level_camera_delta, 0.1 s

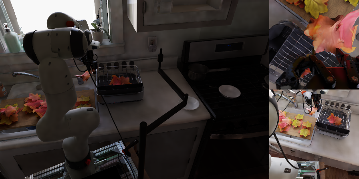R -278 727 1128, 8 100 0, -73 6 68, 52. Camera 936, 0 61 79, 100 -1 0

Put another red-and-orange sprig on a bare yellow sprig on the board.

R443523454508516511490
